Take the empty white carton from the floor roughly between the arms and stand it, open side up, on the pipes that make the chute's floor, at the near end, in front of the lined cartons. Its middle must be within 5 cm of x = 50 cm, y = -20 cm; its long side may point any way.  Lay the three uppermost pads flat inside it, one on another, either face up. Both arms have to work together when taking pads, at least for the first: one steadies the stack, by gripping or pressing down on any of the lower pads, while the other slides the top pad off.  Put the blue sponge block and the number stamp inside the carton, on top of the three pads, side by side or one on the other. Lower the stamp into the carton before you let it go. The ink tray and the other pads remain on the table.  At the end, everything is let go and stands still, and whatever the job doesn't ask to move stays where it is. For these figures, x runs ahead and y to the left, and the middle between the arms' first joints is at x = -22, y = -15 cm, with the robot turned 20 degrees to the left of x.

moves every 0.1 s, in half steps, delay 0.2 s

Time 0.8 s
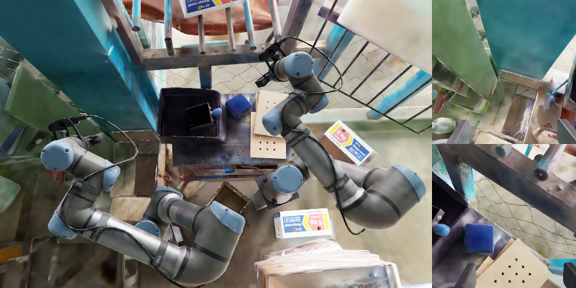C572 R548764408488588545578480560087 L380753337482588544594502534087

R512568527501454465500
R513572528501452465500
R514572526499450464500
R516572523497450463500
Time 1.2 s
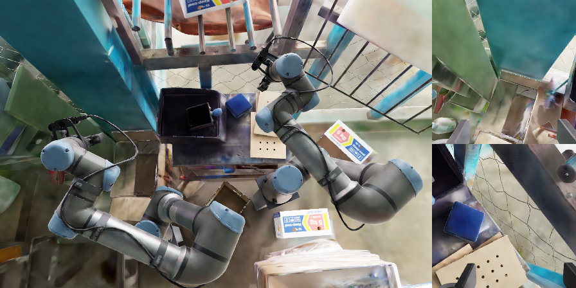C572 R550775413494590544552465578087 L380753337482588544594502534087

R518572519495450463500
R521572516494450464500
R522570515494450466500
R523568513493452468500
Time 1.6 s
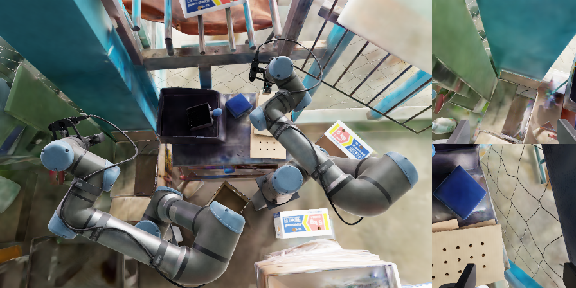C572 R553788417502591541516459590087 L380753337482588544594502534087

R522564510493456468500
R523560506492458470500
R522554504493460472500
R521550503491464476500
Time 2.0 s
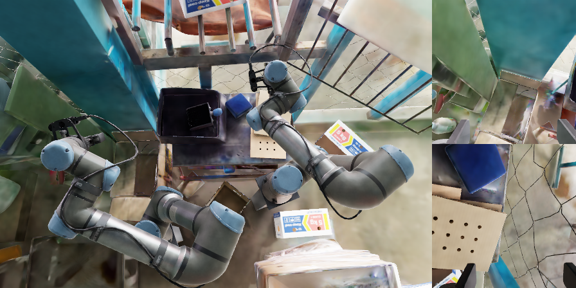C572 R557801419509592539481464591087 L380753337482588544594502534087

R519542502492468479500
R517536501493474481500
R515528500495478487500
R511522501496484489500
